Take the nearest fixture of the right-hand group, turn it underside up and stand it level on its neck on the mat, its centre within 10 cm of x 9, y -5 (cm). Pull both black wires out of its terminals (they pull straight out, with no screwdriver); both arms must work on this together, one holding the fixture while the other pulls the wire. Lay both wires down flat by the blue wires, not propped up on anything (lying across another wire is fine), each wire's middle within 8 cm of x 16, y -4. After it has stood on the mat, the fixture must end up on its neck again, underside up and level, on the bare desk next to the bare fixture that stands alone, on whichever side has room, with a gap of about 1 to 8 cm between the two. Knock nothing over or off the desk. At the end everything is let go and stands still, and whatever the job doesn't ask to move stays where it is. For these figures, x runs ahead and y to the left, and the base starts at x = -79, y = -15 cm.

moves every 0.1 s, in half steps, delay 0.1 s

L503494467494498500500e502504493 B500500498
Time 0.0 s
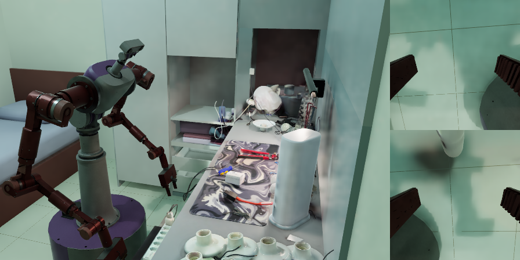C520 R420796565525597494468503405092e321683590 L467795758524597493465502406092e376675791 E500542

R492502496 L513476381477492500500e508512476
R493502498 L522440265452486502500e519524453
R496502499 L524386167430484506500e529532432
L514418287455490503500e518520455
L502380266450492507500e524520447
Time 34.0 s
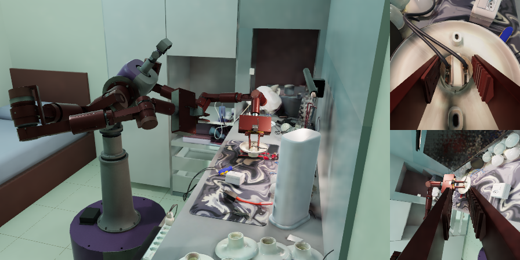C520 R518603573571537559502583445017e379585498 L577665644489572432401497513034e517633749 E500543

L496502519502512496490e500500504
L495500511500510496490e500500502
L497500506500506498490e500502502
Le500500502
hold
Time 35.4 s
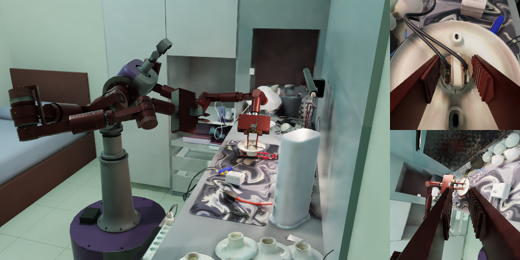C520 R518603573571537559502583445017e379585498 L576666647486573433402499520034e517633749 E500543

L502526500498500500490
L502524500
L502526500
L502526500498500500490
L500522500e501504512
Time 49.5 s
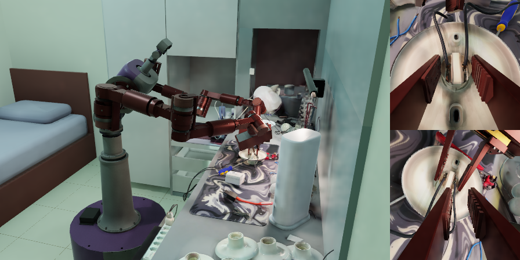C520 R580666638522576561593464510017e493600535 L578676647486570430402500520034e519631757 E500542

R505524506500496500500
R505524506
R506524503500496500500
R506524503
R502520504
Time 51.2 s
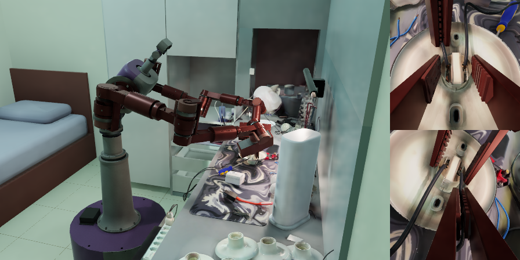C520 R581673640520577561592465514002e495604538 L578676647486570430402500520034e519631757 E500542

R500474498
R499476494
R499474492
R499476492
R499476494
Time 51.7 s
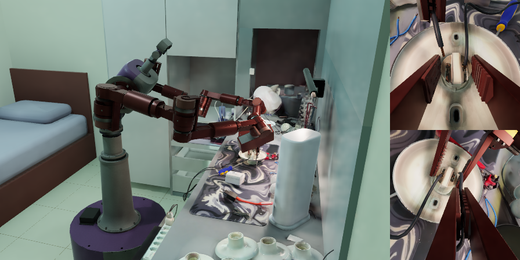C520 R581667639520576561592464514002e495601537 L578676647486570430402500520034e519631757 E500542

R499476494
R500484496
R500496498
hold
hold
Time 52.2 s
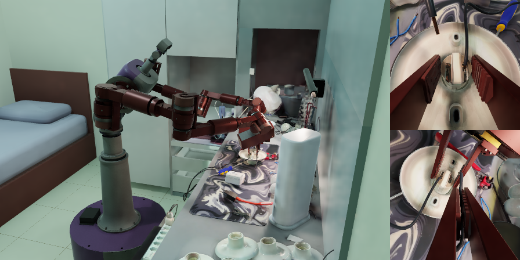C520 R581663638520576561592464514002e494599536 L578676647486570430402500520034e519631757 E500542

R502500498498502500499e500500502
R511504493497510506499e505502508
R523512486497520514499e509506515
R532518481496530518499e512508521
R536522474494536523499e515510527
R538524472492540525499e517512531
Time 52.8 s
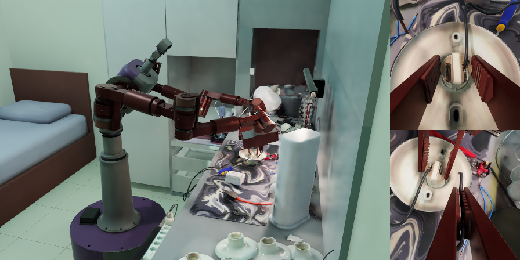C520 R587666633522581555597478494002e496600540 L578676647486570430402500520034e519631757 E500542

R537528468492544525499e515512533
R531528469494544525499e515512531
R527526469494544523499e513510527
R522522474496538518499e510508525
R516516480495528513499e508508519
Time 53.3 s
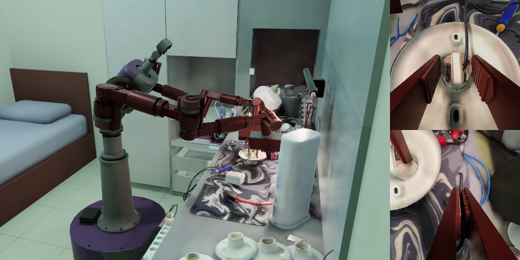C520 R595673626523588541590497457002e500603547 L578676647486570430402500520034e519631757 E500542

R509510487497518508499e505504514
R502504496498506504499e503502506
R502500500
R502500500
hold
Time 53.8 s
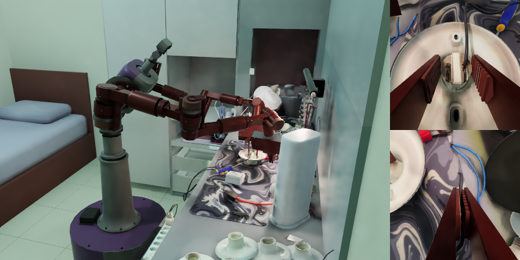C520 R597674624522590538587500450002e501604550 L578676646486570430402500520034e519631757 E500542

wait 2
R501510506
R499520510
R499522514
R499522514
R499522514
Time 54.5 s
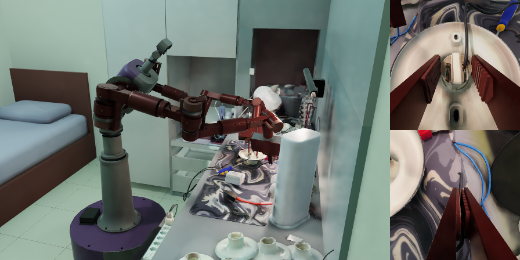C520 R597678627522590538587500450002e502606551 L578676646486570430402500520034e519631757 E500542

R499522512
R501518512
R503518512
R503514506
R500510502
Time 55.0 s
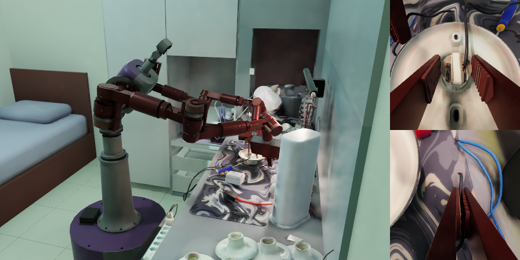C520 R597682630522590539587500450002e502608553 L578676646486570430402500520034e519631757 E500542

R500504500502502498517
R500502500502502498517
R500500498500500500507
hold
hold
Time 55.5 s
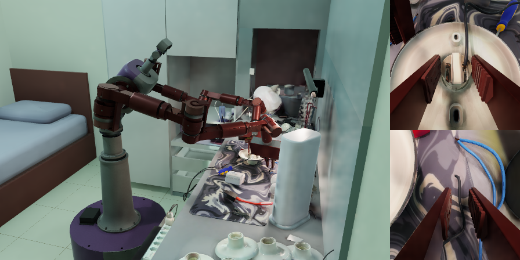C520 R597683629523589539586499449018e502608553 L578676646486570430402500520034e519631757 E500542

hold
R500490498
R498480496
R497476490
R499478486
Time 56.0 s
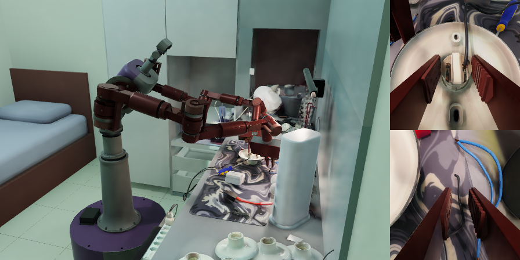C520 R597681629523589539587499450018e502608552 L578676646486570430402500520034e519631757 E500542

R499480486
R497480486
R497480486
R499478486
R499478486
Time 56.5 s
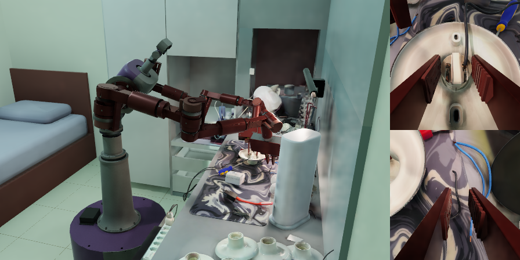C520 R596676625523589538587499450018e501605549 L578676647486570430402500520034e519631757 E500542

R499478486
R499488492
R500496496
hold
hold
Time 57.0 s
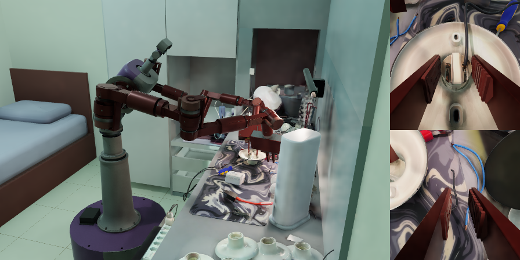C520 R596673623523589538587499450018e500602546 L578676647486570430402500520034e519631757 E500542

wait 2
R500496504498498496500e500496498
R499486510495494488500e495484486
R492476521492488477500e489472473
R481470530491482469500e482460462
R461472538493478467500e478454456
R440478542493474469500e474452454
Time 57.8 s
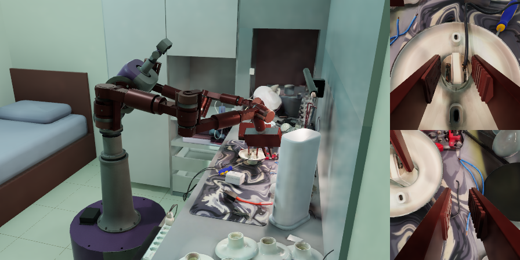C520 R591667631537585537590478462018e497596541 L578676647486570430402500520034e519631757 E500542

R422488542496474474500e472454456
R415494538500476480500e472458460
R424500527501480486500e475468468
R451500515501488492500e484480481
R480500504e493492493
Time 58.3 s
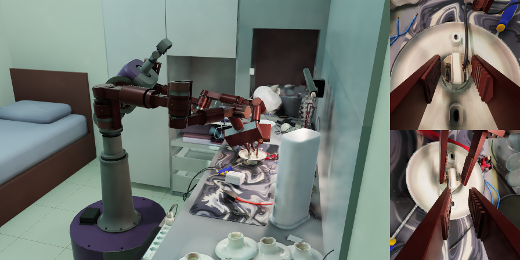C520 R572665640542579545591463479018e491587532 L578676647486570430402500520034e519631757 E500542

hold
hold
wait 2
R502508502
R504518504
R505522506
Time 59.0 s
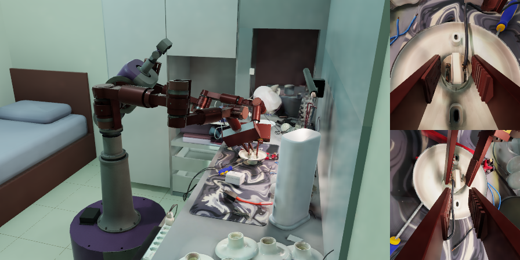C520 R572666639543578545590462479018e491586531 L578676647486570430402500520034e519631757 E500542

R505524506
R504524504
R504524504498498502500
R502520502
R500518502
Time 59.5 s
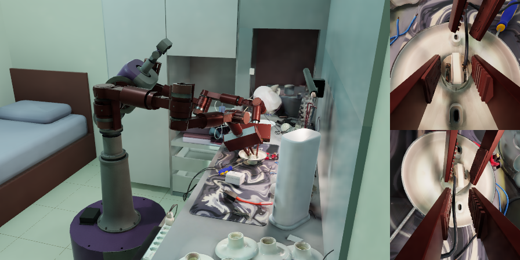C520 R574672640543579544590462480018e492590533 L578676647486570430402500520034e519631757 E500542

R500514500
R500512500
R500506500500500500482
R500502500500500500482
hold
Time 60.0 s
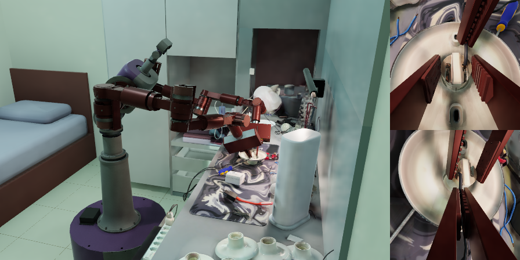C520 R574675641542579544591463480002e493591534 L578676646486570430402500520034e519631757 E500542

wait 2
R500492500
R500482500
R498478498
R500474498
R500472498
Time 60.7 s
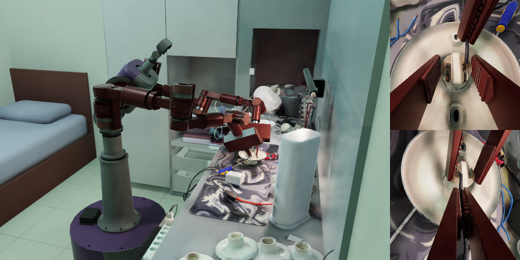C520 R574672640542579544591463480002e492589533 L578676646486570430402500520034e519631757 E500542

R500472496
R499472494
R499472494
R497474494
R497474494
